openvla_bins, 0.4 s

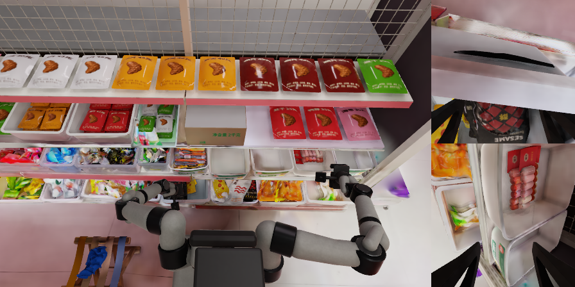R 537 137 1188, 1 -10 100, 2 -100 -10, 59. L -225 285 1486, 4 33 94, -99 17 -1, 84. Camera 1486, 1 -54 -84

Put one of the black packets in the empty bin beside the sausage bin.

128 128 128 128 128 128 171 130 122 133 131 129 125 238
